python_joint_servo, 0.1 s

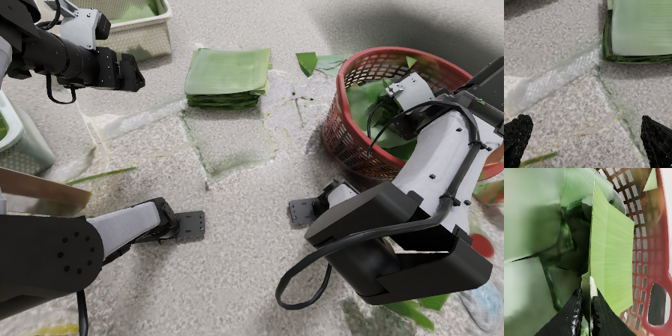R joints -55 49 44 -34 -12 -76, 193 -441 217, 60 -50 -62, 19 -67 72, 9. L joints 14 71 75 -61 14 18, 304 266 262, 58 -10 -81, -15 -99 1, 94. Camera -64 24 561, 38 -9 -92, -12 -99 5
right.servo_j([-0.952, 0.859, 0.768, -0.592, -0.205, -1.333])
right.gripper.move(0.009)
left.servo_j([0.245, 1.233, 1.314, -1.061, 0.236, 0.314])
left.gripper.move(0.094)

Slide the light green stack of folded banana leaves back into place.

right.servo_j([-0.938, 0.854, 0.730, -0.584, -0.212, -1.302])
right.gripper.move(0.000)
